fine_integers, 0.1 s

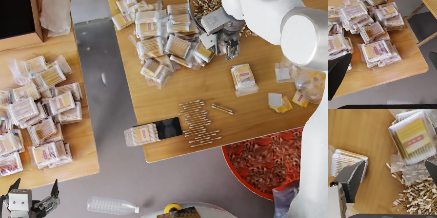R 573 -248 106, 1 3 -100, 97 26 2, 80. L 292 337 175, 77 -21 -60, -25 -97 1, 98. Camera 110 38 1265, 26 -6 -96, -23 -97 0
57261,-24833,10645,-19022,-24803,-492,8003,29169,33722,17477,26793,-3376,13448,9840

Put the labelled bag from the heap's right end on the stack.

59009,-23148,11279,-15430,-27451,-332,8082,29169,33722,17477,26793,-3376,13448,9840
